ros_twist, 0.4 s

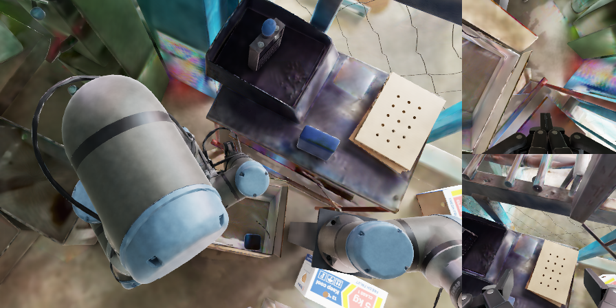R 367 -372 1042, 48 0 -88, 0 -100 0, 88. L 188 57 549, 30 26 -92, 82 42 39, 0. Camera 3 14 1527, 20 4 -98, 19 -98 0

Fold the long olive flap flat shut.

right_twist: {linear: {x: 0.000, y: 0.000, z: 0.000}, angular: {x: 0.00, y: 0.00, z: 0.00}}
right_gripper: {position: 0.088}
left_twist: {linear: {x: 0.001, y: 0.061, z: -0.140}, angular: {x: -0.03, y: -0.16, z: 0.34}}
left_gripper: {position: 0.000}
